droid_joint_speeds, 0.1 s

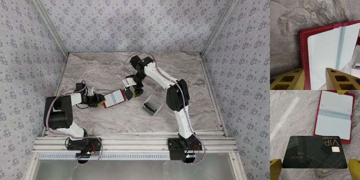R joints 36 125 115 -74 -30 -85, 312 26 126, -22 45 -86, 85 53 6, 84. L joints 4 92 36 -16 44 -24, 282 217 20, 28 -66 -70, 27 -65 71, 24. Camera -167 -1 955, 50 0 -87, 0 -100 0

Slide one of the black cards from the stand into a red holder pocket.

[0.00, 0.23, -0.10, 0.59, -0.41, 0.39, 0.12, -0.02, -0.01, 0.02, -0.03, -0.04, -0.01, 0.75]
